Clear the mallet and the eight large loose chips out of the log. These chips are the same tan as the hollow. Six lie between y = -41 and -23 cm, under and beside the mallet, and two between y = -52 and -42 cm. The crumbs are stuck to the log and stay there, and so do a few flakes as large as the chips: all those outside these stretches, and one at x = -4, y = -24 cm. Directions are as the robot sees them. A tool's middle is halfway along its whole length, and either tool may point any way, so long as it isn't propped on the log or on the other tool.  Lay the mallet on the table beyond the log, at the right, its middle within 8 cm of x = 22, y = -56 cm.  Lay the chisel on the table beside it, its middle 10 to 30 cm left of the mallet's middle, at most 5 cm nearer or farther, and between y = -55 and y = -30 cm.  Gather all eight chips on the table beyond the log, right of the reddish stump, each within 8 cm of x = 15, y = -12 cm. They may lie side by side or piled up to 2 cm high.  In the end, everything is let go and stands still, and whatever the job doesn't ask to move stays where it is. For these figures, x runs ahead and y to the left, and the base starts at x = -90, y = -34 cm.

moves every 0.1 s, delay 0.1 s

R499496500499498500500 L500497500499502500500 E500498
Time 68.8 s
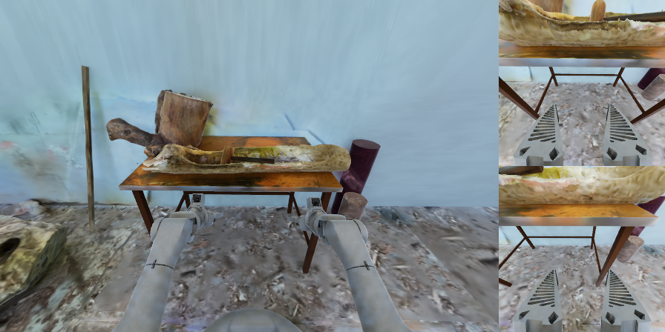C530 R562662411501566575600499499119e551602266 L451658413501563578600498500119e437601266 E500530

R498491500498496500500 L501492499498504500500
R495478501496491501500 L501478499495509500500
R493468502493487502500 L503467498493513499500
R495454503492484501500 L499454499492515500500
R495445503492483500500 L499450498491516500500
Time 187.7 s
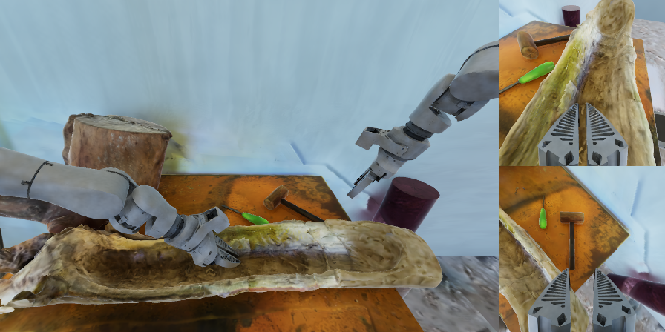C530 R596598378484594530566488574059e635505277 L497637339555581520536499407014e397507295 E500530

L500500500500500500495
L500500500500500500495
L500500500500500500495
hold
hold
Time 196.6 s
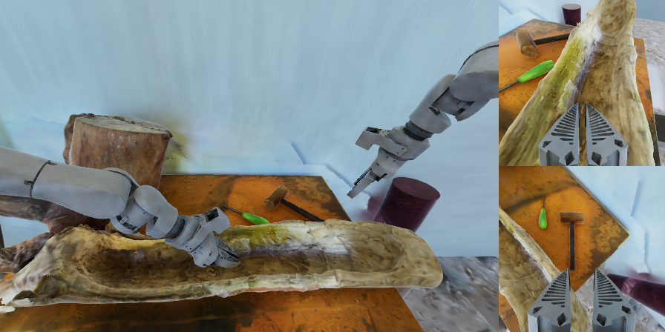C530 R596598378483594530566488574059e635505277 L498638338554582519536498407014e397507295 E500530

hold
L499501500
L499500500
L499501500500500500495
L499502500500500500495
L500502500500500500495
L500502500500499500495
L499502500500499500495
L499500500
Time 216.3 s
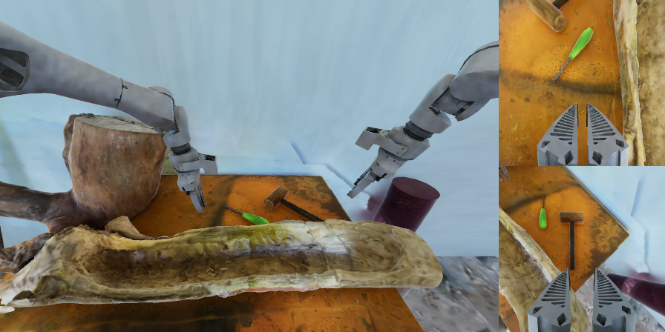C530 R596598378483594530566488574059e635505277 L463621377513599505508504400021e423489310 E500530

L505479466502498495500
L506483467502498495500
L505489479501498497500
L506494478501498497500
L509497470502499496500
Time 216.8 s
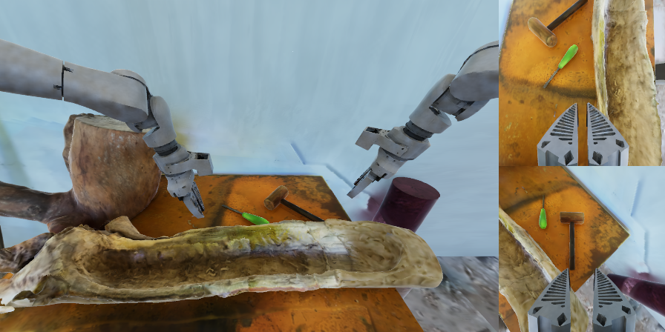C530 R596598378483594530566488574059e635505277 L467613363520598509510507401021e408485296 E500530

L511496463501499495500
L507496477500498497500
L507498477501498497500e482512484
L509500470501499496500e477517478
L511501463501499495500
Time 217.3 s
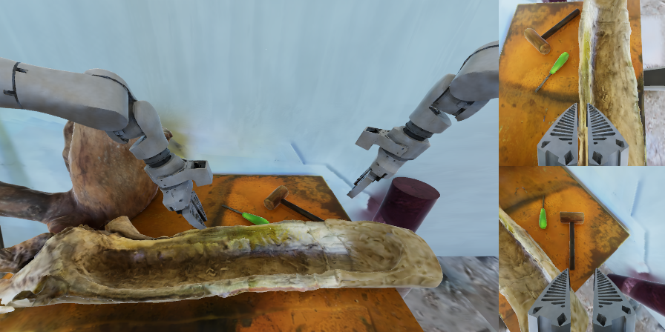C530 R596598378483594530566488574059e635505277 L472611349526596512512509401021e399488287 E500530

L505500478501499497500
L506507481501499497500
L508517478502498497500
L510521473501498496500
L505513482
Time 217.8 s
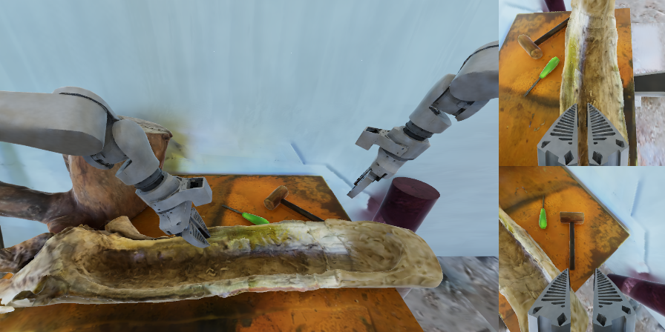C530 R596598378483594530566488574059e635505277 L477617335533593515514511402021e392497279 E500530

L502514491e500502500
L501519496501500500500e503499506
L503516497
L502513499
L502513497500500499500
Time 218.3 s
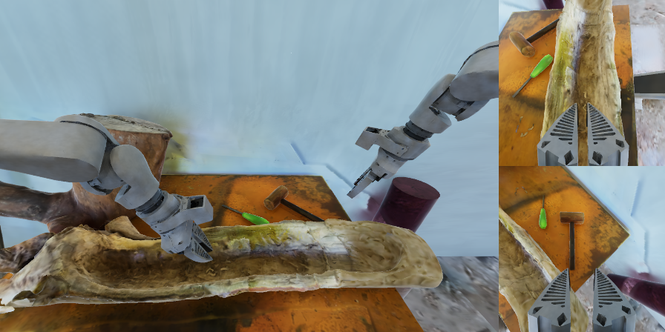C530 R596598378483594530566488574059e635505277 L478624333534593516514511402021e391500280 E500530

L501511497
L501506498e504494504
L500506499e505492505
L500503502
L500504500
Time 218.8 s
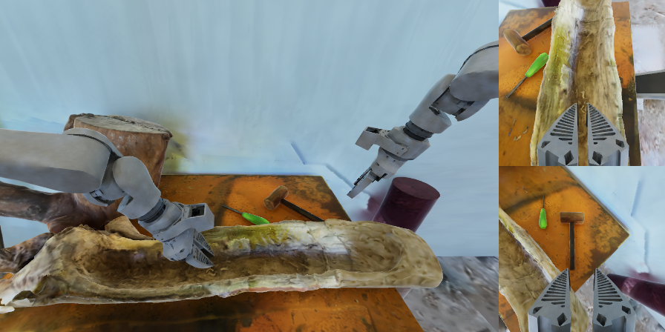C530 R596598378483594530566488574059e635505277 L479628332535592516514511402021e392500281 E500530

L501506498
L501507498499499499500
L500506498
L500503499
L500501499e502496501
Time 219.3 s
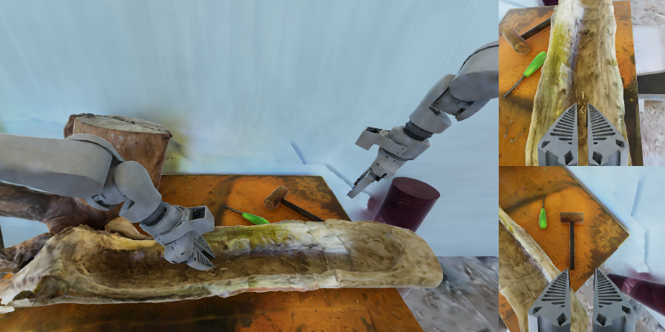C530 R596598378483594530566488574059e635505277 L479630331535592516515511402021e392500283 E500530

hold
hold
hold
hold
hold
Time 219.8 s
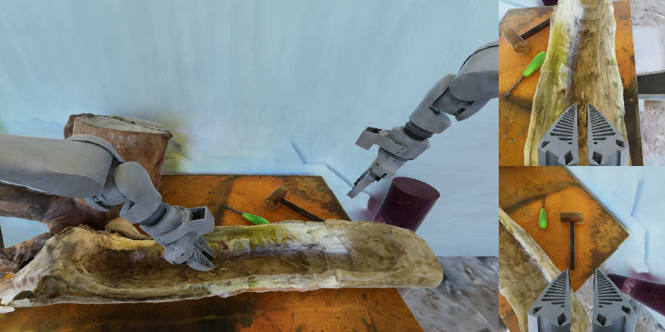C530 R596598378483594530566488574059e635505277 L479630331536592516515511402021e392500283 E500530

hold
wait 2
L502501501501500498506
L505502501501501497506
L514502504503501492495
L519504504504502489495
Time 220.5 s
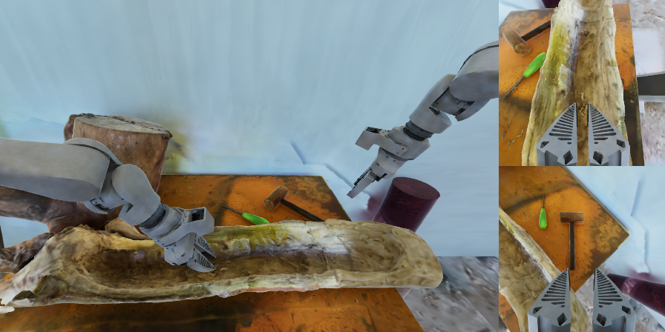C530 R596598378483594530566488574059e635505277 L481631331539591516515511402024e391502281 E500530

L514501503502501492495
L512501504502501492500
L512505503503501492500
L512505502503501492500
L508503501502501495500
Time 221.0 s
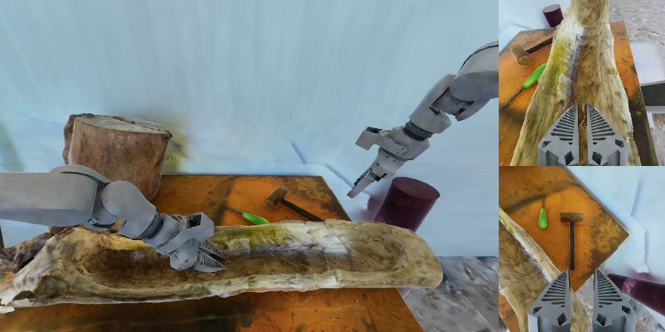C530 R596598378483594530566488574059e635505277 L488633333553582520515514402018e387510276 E500530

L504504501
L502506500
L502507499
L502506498
L502505497
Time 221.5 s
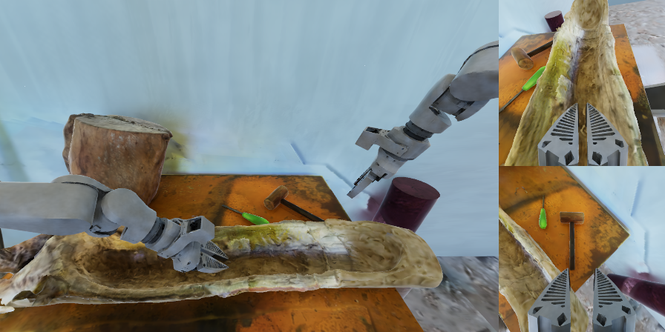C530 R596598378483594530566488574059e635505277 L489635334554581521515515402018e387512277 E500530

L501505498
L501504499
L501503499
L501502499
L501502499
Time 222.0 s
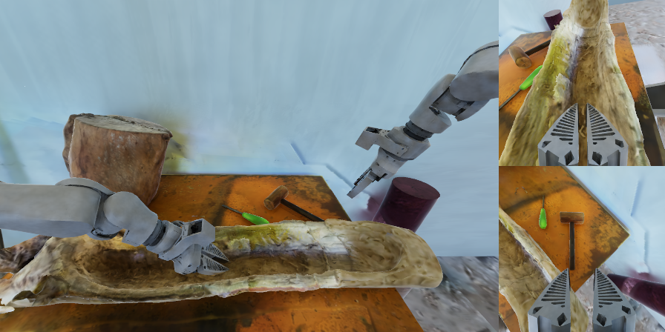C530 R596598378483594530566488574059e635505277 L489637333554581521515515402018e388512279 E500530

hold
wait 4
L500501500
L500502499
hold
L500502500
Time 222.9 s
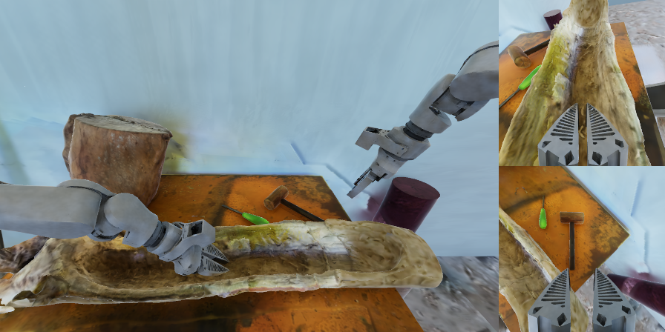C530 R596598378483594530566488574059e635505277 L489638333555581520515515402018e388512279 E500530

hold
L499502500
hold
L500502500
L500502499
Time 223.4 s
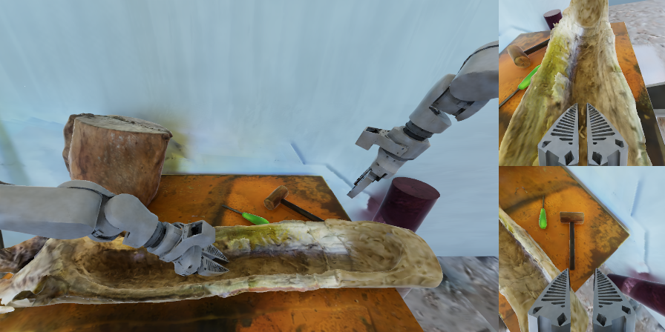C530 R596598378483594530566488574059e635505277 L489638333555581520515515402018e388512280 E500530

hold
L500500500500500500500
L500500500
hold
hold
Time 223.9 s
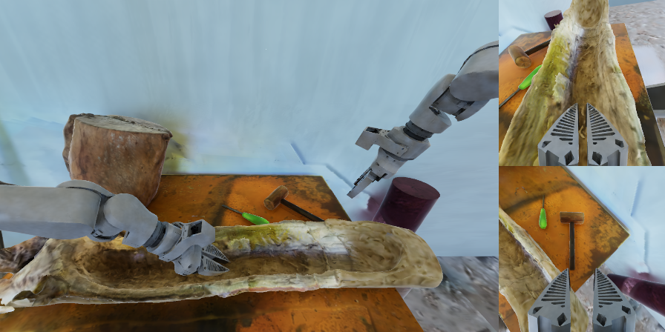C530 R596598378483594530566488574059e635505277 L489638333555581521515514402018e388513279 E500530

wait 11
L500501500
L500502500
L500502501
L500501502
L500501502
L500502502501500500495
